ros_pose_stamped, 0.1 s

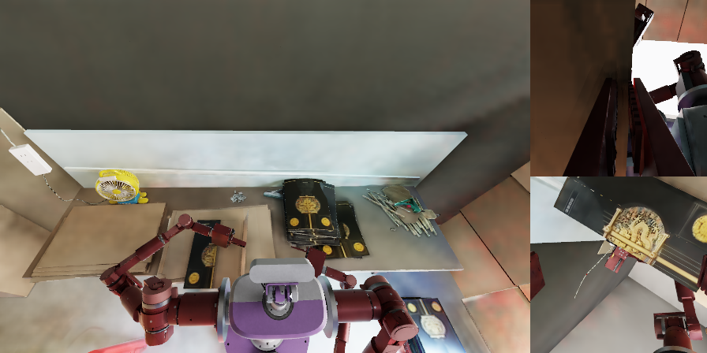R 243 -107 167, 39 92 -2, -82 33 -46, 92. L 298 131 202, -30 -94 -18, -1 -18 98, 6. Camera -93 57 1224, 63 -4 -78, -2 -100 3
right_pose: {position: {x: 0.2426, y: -0.1071, z: 0.1673}, orientation: {x: -0.526, y: 0.484, z: 0.238, w: 0.657}}
right_gripper: {position: 0.0920}
left_pose: {position: {x: 0.2982, y: 0.1309, z: 0.2021}, orientation: {x: 0.760, y: -0.099, z: -0.112, w: 0.632}}
left_gripper: {position: 0.0059}

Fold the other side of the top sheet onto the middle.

left_pose: {position: {x: 0.2979, y: 0.1312, z: 0.2023}, orientation: {x: 0.759, y: -0.100, z: -0.112, w: 0.633}}
left_gripper: {position: 0.0273}
